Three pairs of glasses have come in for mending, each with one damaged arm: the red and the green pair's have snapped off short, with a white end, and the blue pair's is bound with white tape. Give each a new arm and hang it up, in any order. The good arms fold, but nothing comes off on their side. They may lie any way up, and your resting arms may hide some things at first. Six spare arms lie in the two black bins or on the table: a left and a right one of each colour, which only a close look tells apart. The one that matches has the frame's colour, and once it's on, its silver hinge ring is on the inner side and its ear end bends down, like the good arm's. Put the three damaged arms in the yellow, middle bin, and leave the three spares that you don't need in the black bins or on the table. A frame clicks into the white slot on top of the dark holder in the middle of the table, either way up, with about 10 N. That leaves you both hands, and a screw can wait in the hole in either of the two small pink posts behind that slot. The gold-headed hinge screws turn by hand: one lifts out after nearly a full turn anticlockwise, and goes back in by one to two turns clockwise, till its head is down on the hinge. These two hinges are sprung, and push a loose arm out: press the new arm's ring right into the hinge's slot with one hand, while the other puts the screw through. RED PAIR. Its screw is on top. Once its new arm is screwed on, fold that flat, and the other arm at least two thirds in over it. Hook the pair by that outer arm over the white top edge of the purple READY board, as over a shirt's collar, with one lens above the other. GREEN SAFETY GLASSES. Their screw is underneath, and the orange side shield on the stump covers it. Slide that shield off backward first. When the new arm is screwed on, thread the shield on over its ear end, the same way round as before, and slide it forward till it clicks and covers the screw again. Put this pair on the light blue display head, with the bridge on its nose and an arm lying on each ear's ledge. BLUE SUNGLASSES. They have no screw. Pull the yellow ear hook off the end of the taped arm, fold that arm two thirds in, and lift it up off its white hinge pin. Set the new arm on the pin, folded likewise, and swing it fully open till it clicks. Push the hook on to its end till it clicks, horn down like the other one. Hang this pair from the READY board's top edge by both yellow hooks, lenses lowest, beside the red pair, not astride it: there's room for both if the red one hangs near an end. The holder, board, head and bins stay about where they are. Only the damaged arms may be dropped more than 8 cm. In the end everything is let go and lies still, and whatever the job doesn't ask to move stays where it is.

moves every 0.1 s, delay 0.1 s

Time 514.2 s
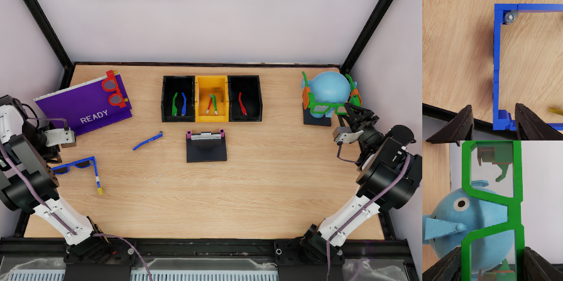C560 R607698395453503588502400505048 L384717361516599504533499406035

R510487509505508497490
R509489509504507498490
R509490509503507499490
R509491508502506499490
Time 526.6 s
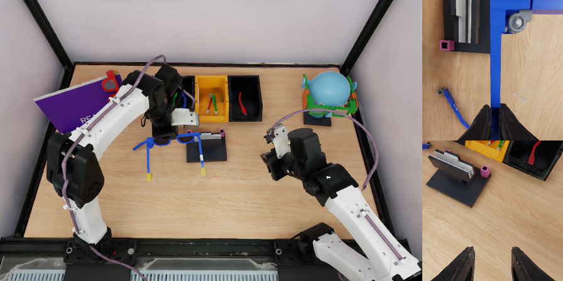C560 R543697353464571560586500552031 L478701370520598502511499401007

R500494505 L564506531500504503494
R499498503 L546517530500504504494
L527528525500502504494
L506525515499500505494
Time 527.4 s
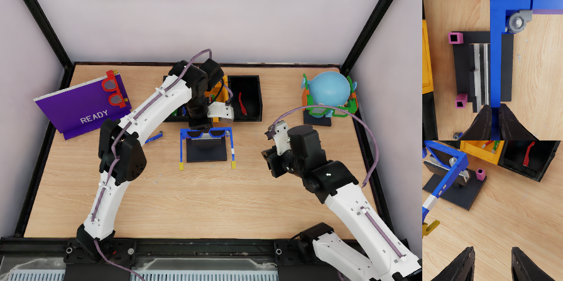C560 R543696355465571561587500549031 L499705378519598498504497400007

L500505512503499501494
L501505512503499501494
L502505510
L501504507
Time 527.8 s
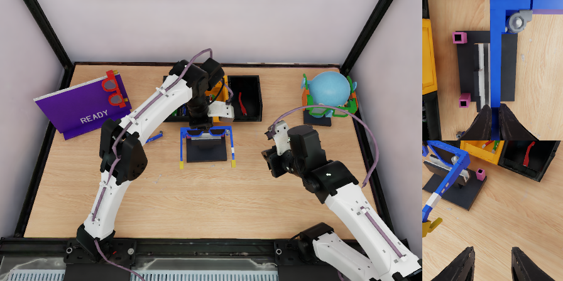C560 R543696355465571561587500549031 L499706380518598499505498400007

L500501504
L500499502
hold
hold
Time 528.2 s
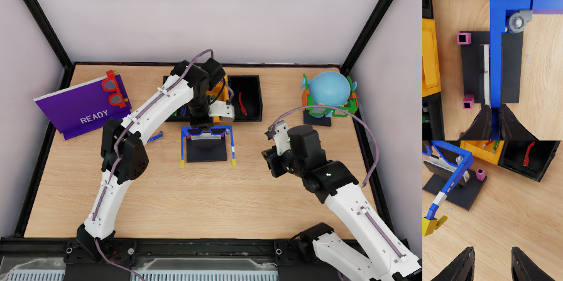C560 R543696355465571561587500549031 L499706381517598501505500400007

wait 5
L500503501500501499494
L500507501
L500507501
L499511499
L498513497499502500494
L498512496
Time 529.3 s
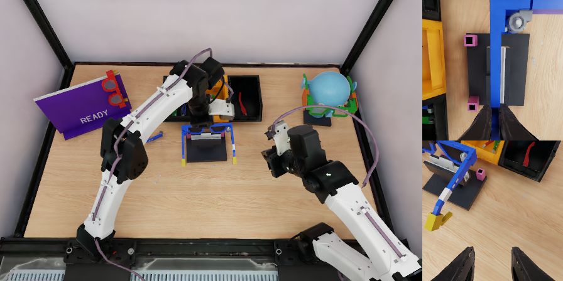C560 R543696355465571561587500549031 L500707383519598502506501400007

L498510497
L499506498
L499504497
L498503495
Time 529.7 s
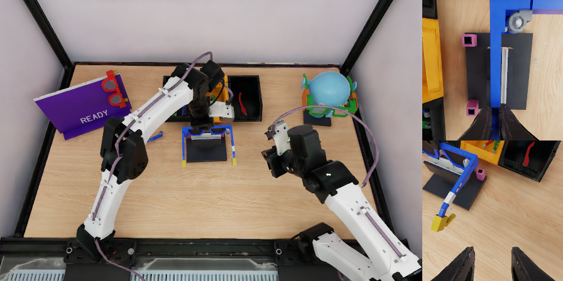C560 R543696355465571561587500549031 L500711383518598502506501400007

L498501495
L498501495
L498501494
L498501494
L499500495
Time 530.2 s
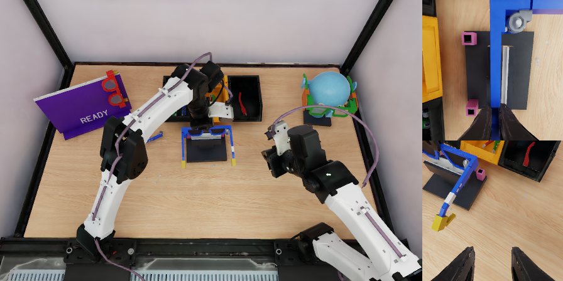C560 R543696355465571561587500549031 L499711383518598502506501400007

L500499495
L500499495
L500499496
L500499496
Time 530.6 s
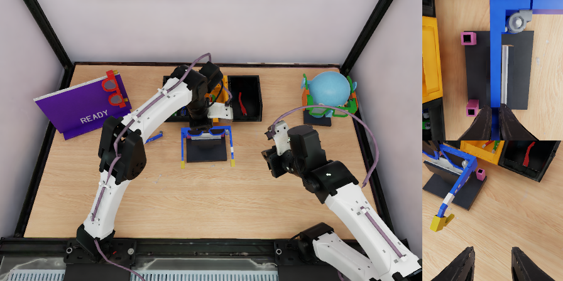C560 R543696355465571561587500549031 L499711383518598503505502400007

L500499496
L500499496
L500499496
L500499497
L500499497
L500499498
hold
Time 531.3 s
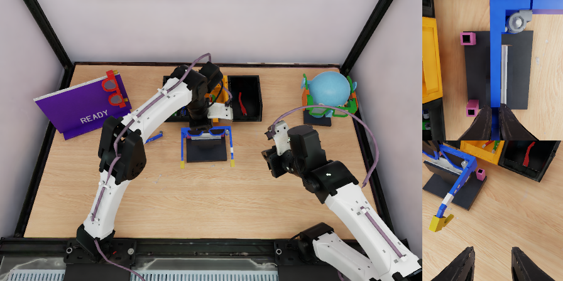C560 R543696355465571561587500549031 L499711383519598502504501400007

hold
L500499502
L501499504
L501499504
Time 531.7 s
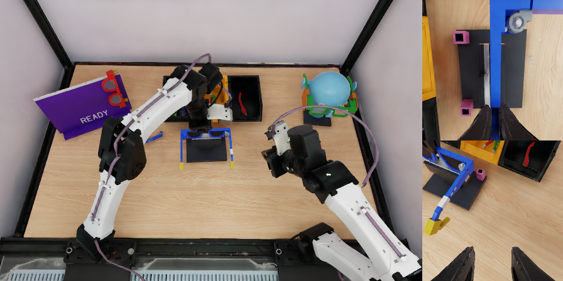C560 R543696355465571561587500549031 L499711381518598499504499400007

L501499504
L501499504
L500499504
L501499505
L501499506
L501499506503500499494
L502499506
L502502506
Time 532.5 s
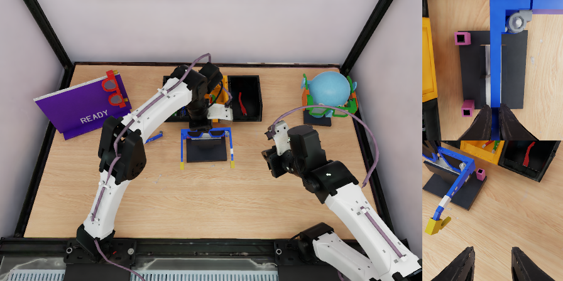C560 R543696355465571561587500549031 L499711382519598500504500400007

L501505503
L500509502
L500512501
L501510502
